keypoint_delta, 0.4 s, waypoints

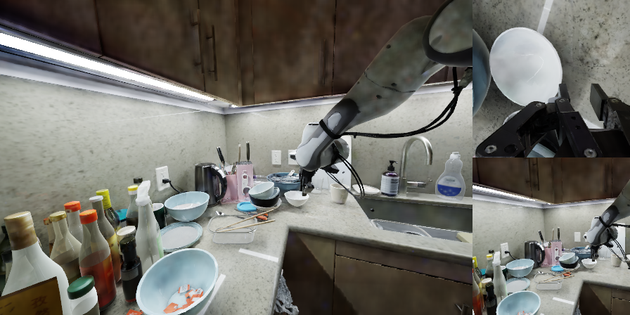R 314 297 753, 2 92 38, -6 38 -92, 29. Camera 571, -1 15 99, 100 5 0

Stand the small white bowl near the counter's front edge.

R502547532500498504500499504
